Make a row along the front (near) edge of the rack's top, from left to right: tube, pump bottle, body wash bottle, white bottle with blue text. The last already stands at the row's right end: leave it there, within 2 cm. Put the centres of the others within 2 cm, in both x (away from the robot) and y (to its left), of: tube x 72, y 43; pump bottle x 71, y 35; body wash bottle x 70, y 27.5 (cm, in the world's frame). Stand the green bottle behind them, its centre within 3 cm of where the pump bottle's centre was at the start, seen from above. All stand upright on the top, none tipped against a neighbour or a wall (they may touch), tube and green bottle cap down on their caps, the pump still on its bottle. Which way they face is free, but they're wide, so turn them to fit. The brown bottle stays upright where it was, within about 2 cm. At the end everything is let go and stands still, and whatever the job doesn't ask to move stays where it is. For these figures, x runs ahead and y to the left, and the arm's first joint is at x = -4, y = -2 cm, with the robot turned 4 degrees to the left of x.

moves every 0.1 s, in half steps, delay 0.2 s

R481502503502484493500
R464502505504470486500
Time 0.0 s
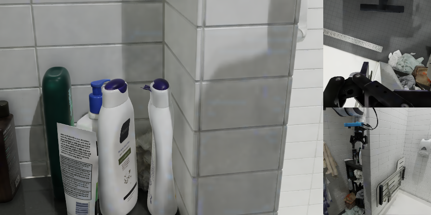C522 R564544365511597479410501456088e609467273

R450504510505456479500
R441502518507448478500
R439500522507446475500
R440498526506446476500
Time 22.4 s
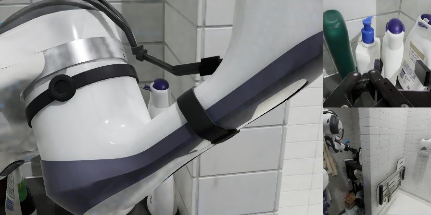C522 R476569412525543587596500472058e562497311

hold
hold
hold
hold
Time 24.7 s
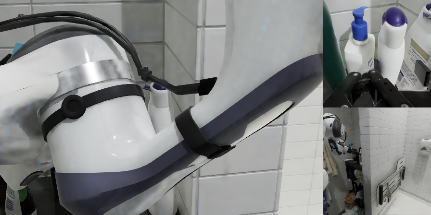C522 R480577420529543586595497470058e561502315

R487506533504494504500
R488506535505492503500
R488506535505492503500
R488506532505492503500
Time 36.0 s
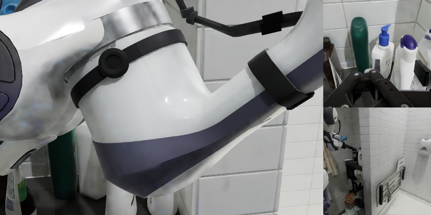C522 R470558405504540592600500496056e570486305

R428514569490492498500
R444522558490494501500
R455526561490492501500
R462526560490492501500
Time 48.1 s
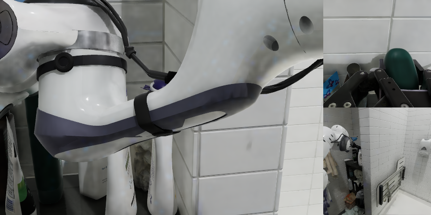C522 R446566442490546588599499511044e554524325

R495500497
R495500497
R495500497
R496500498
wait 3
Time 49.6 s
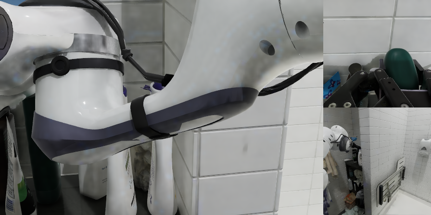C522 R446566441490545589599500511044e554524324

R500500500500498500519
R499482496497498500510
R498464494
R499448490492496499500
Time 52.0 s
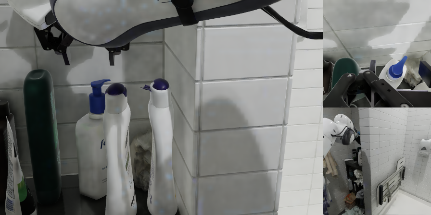C522 R468556441498578563600501503069e566510328

R506526471482496498500
R503528473483494499500
R502526475483494499500
R499520477486494499500
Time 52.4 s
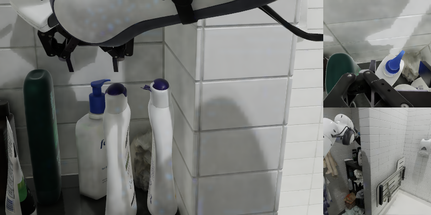C522 R470559439500581559600499502069e566510328

R500514479487494501500
R497510479487494501500
R497508479489494499500
R497508479489494499500
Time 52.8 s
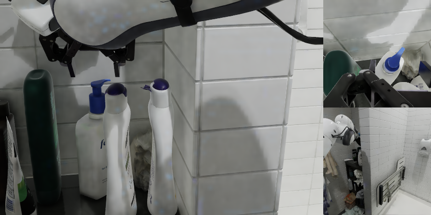C522 R470560439500581558600499501069e566511329

R497506484492494499500
R499504490494496500500
R502502496
hold
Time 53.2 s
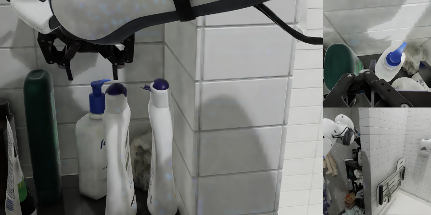C522 R470561437498584554600499504069e567511329

hold
hold
hold
hold
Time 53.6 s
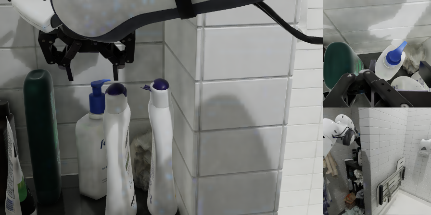C522 R470561437498584554600499504069e567511329

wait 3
R501504510500498500485
R500508518500498500485
R500516527499496501488
R498524534
R495528537
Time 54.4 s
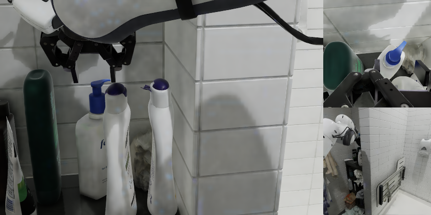C522 R470562437499584554600499505055e567511329

R491532535500496503500
R488534532
R484532530504496504500
R484528527504498504500
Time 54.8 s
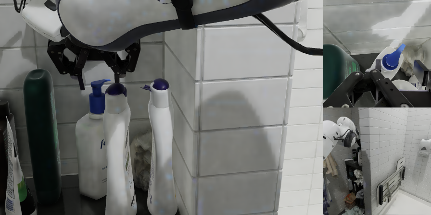C522 R472566440499585552600498506054e567514331

R484516525504498504500
R486512523505498503500
R485510522507498505500
R483512520508500503500
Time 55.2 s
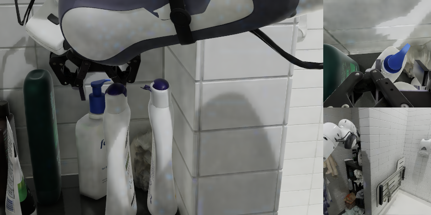C522 R472571441498586551600498506054e566516332

R485516519507500502500
R485518519507500502500
R485512519507500502500
R485504519508500503500
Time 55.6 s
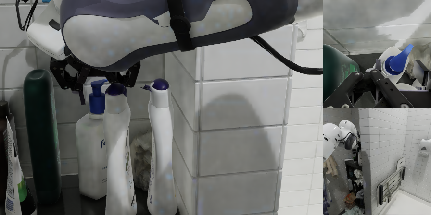C522 R471574442498586551600498507054e566518332

R485498519508500503500
R486496518508500503500
R488496516508502503500
R488496516507502502500
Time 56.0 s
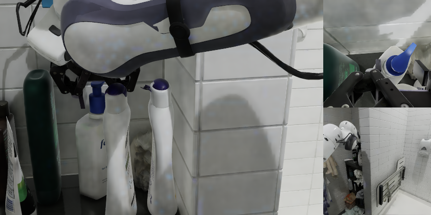C522 R471575442498586551600499507054e566518333

R489498515507502502500
R491498511
R494500508
R500500506
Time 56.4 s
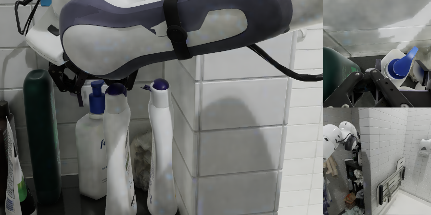C522 R470574443497585553600499507054e565519332

R501498504
hold
hold
hold
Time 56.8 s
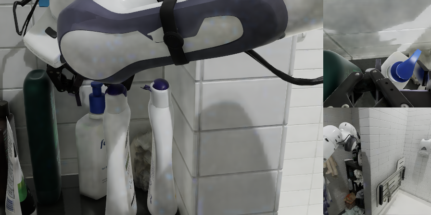C522 R469574444497584554600500506054e564521332

hold
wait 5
R503500497499500499460
R503500497499500499460
R503500497499500499460
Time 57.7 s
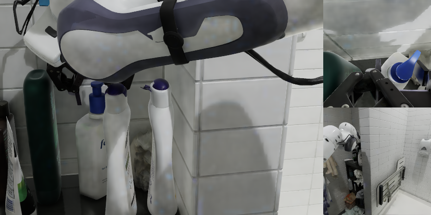C522 R469574444497584554600500506053e564521332

R503500497499500499460
R503500497499500499467
R503500497499500499469
R503492497499500499469
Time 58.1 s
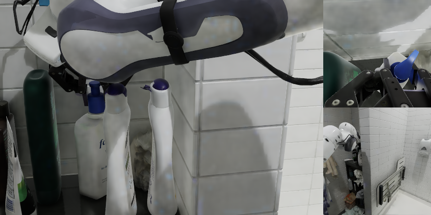C522 R469574444497584554600500506031e564521332

R503484497499500499469
R500474497
R500462497
R497458500
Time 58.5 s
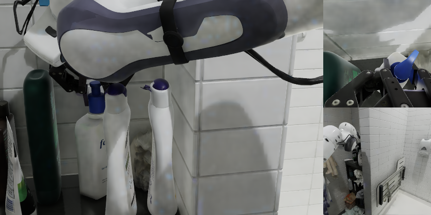C522 R470574444497584554600499506031e564521332

R496454501
R496460501
R496468501
R496474501
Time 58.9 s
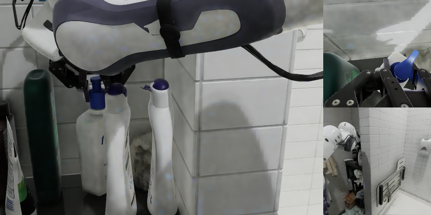C522 R470572444499584554600498505031e563521332

R494476500
R494476500
R494480500
R496486498
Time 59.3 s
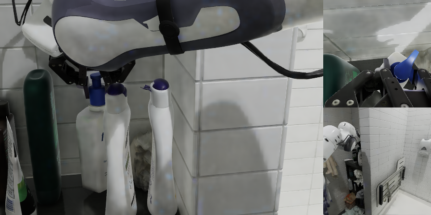C522 R470570444499584554600498505031e563521332

R497494497
hold
hold
hold
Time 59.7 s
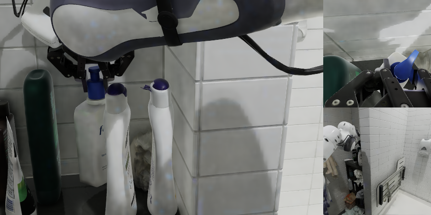C522 R469568444497584554600499506031e563521331

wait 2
R494490490500496500490
R487476479500492500490
R481466466500490500490
R478458458501490501490
R482462452501492499490
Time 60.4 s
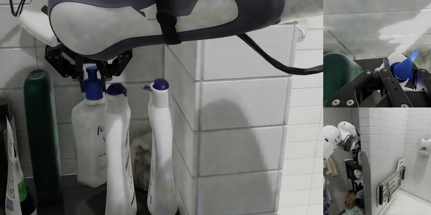C522 R468567443496585553600500508031e563520331

R487468450501494499490
R492478451
R496484450
R499492450501504499490
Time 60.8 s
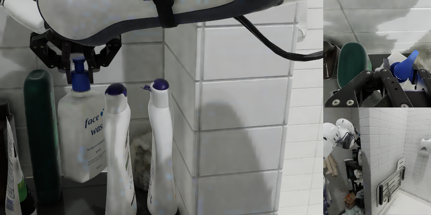C522 R464562437493584553599500513031e563516329

R500498449501508499490
R501502443503512500490
R504506438503516500490
R506508444503518500490
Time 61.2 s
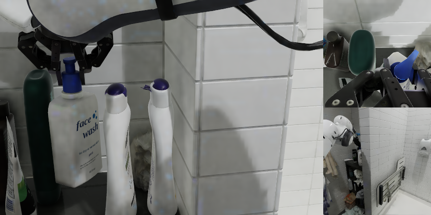C522 R461561431493585553599500513031e564512327

R513506454503518497490
R516506467504520496490
R517508477506520498490
R516510485506522498490
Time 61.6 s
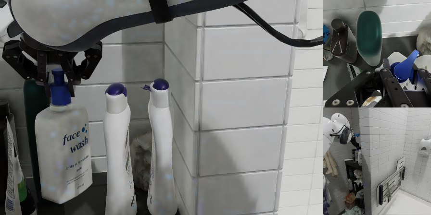C522 R459563422497586551600501506031e563509325

R516512491509524498490
R517514498509526498490
R515516505509528498490
R512518511507526499490
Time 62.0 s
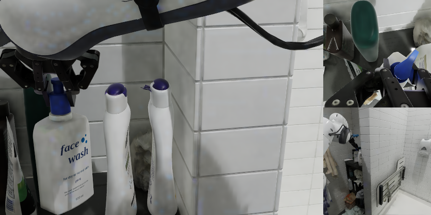C522 R460565419502586551600500496031e562509323

R506520516507524499490
R500524518508520501490
R498526518508516501490
R498522518508512501490
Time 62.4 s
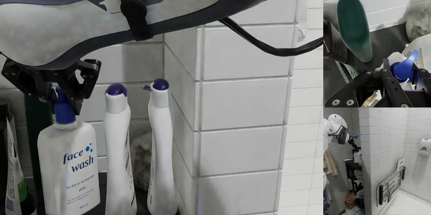C522 R462568418508586551599499487031e560510322

R498518518508508501490
R500514518508506501490
R500512518508504501490
R500512518508504501490
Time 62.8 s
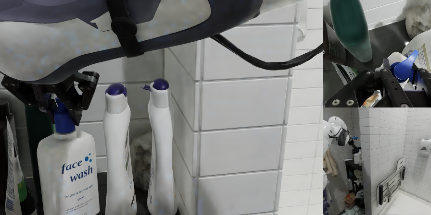C522 R462572418510586550598499483031e558513322

R499510517508504501490
R498510518508504501490
R498506518508504501490
R498504518508502501490
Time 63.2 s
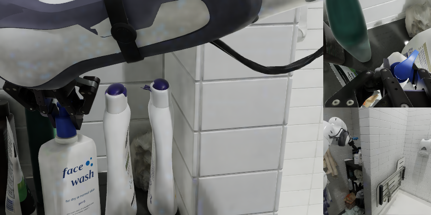C522 R462574418510586550598498482031e558513323

R498502518510502502490
R498502518508502501490
R498502518508502501490
R498502518508502501490
R496500517508502501490
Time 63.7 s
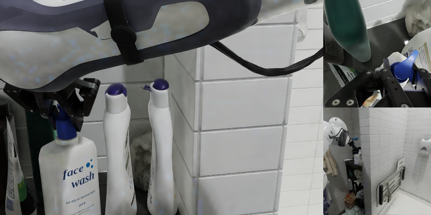C522 R462574418511586550598498482031e558514323

R494500511507502502490
R494500505
R496500501
hold
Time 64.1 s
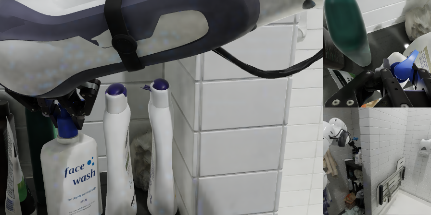C522 R462574420511584553598499481031e557514323

hold
hold
hold
R500500500500500500524
R500500500500500500524
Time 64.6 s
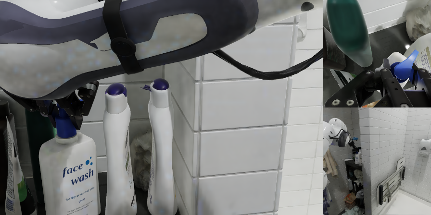C522 R462574420511584553598500481031e557515323

R500500500500500500524
R500504497499500499517
R500498482499498499508
R499490469500498497500
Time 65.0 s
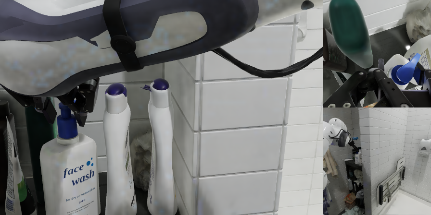C522 R461573421510584554598500480054e557515323

R498480462503498497500
R501468456
R507462456504498496500
R512460460506496495500
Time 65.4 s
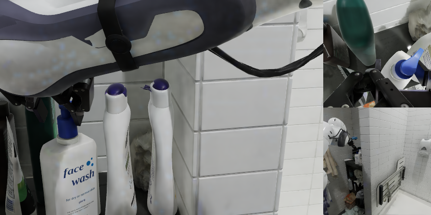C522 R459572418509583554598501482054e557514322

R515460465507494493500
R516462473509494495500
R512460481512490495500
R511458488514488495500
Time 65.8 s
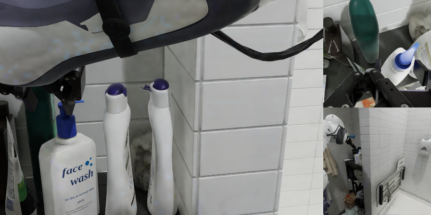C522 R457564414508581558599501485054e558509319

R506462498516484494500
R502464506519480494500
R496470517522474494500
R491476526523470493500
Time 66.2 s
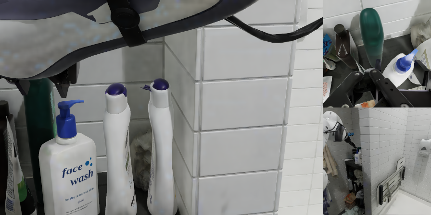C522 R455557415504576565600502491054e559506318

R500488518516478494500
R502498520513480494500
R502502520513480494500
R500502521513480494500
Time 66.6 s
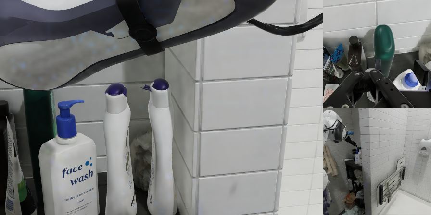C522 R451554419497568573600502502054e560505317

R502504517512482495500
R503508516507484496500
R505510512506486498500
R505510512506488498500
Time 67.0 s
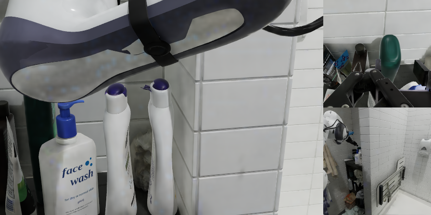C522 R448553423491562578599501511054e561505318

R505512512506488498500
R503514513506488498500
R507514507503492497500
R508516503
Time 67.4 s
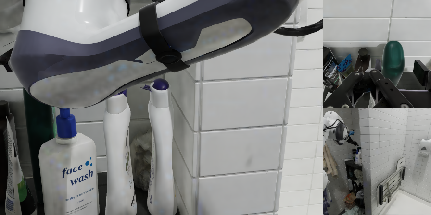C522 R447552426487559580599501516054e561505319

R510516499
R509514498
R510514496
R510514496
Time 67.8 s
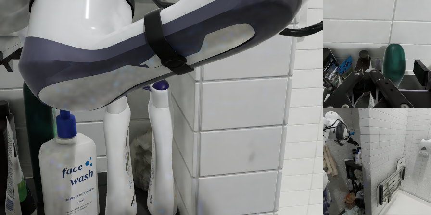C522 R447553427486557581598500518054e561505319

R509512498
R509508498
R507502496
R504496496
R503494495
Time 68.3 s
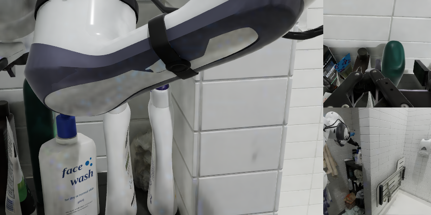C522 R448555427485558580598499518054e562505320

R503492495
R502496496
hold
hold
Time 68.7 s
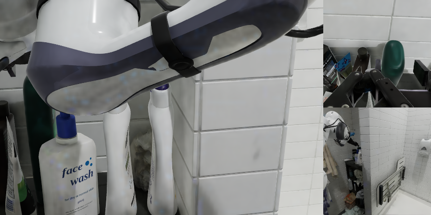C522 R448554426485558580598500519054e562504320

hold
hold
hold
hold
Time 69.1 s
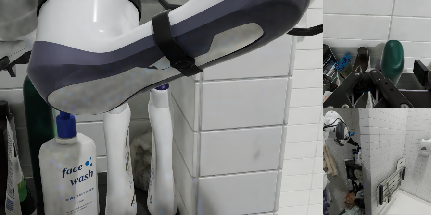C522 R448554426485558580598499519054e562504319

hold
R496506517500500500512
R492510534500500500512
R490516543500500500510
R484522549
R479530551
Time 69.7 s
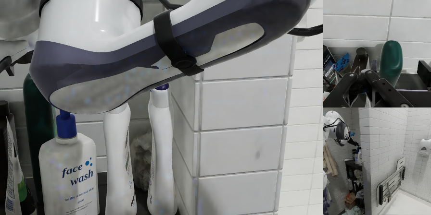C522 R449554427486558580598499518066e562504320

R476534551
R474538549
R475536544
R475534538
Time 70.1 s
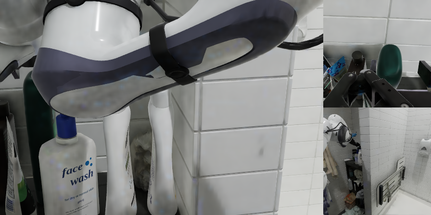C522 R449558433487559580598499518067e561510323

R475526533
R474522528
R474518525
R475518523
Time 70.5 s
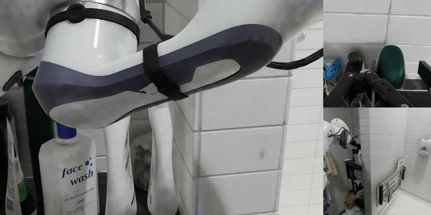C522 R449562437487559580598499517067e559515325

R475518520
R476518518
R476514516
R478510511
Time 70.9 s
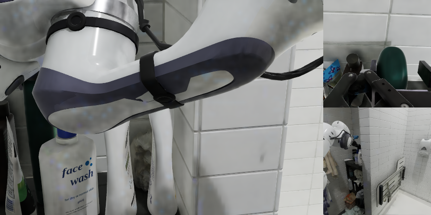C522 R448565439487559579598499517067e558518326

R478506509
R480504507
R480502507
R480504507
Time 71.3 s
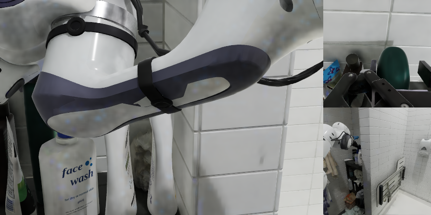C522 R448566440487559580598499517067e557520326

R483502507
R487496506
R494490508
R500486506
